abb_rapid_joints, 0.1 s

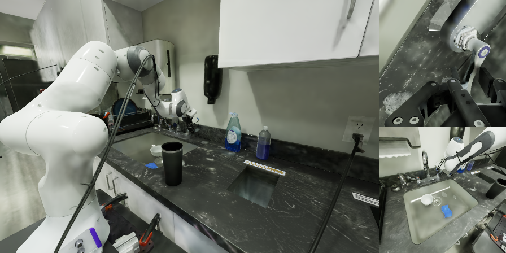R joints 20 42 -11 -94 4 165 67, 799 134 65, 50 0 -86, 73 54 43, 34. Camera -101 -460 400, 79 54 -27, 56 -83 -1
MoveAbsJ [20.1,42.1,-11.3,-93.5,4.1,164.9,66.9], vmax, fine, tool0;
g_MoveTo 34.0;

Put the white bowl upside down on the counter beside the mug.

MoveAbsJ [22.9,30.0,-10.1,-110.3,-0.2,171.8,60.8], vmax, fine, tool0;
g_MoveTo 40.8;
